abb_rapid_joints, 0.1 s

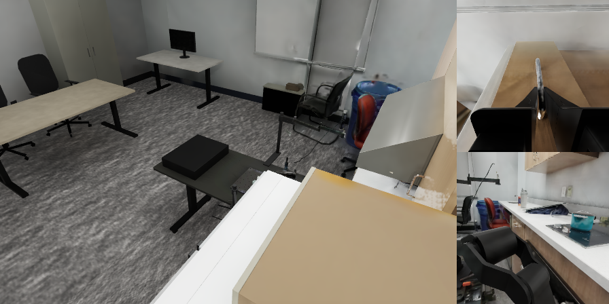R joints -42 162 99 63 7 90, 489 -465 83, 66 -75 -1, -1 0 -100, 6. Camera 915 -1301 1473, -64 54 -55, 64 77 0
MoveAbsJ [-41.9,162.0,98.8,63.0,6.8,89.9], vmax, fine, tool0;
g_MoveTo 5.7;

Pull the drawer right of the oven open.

MoveAbsJ [-44.1,160.2,94.5,65.4,4.3,89.9], vmax, fine, tool0;
g_MoveTo 0.0;
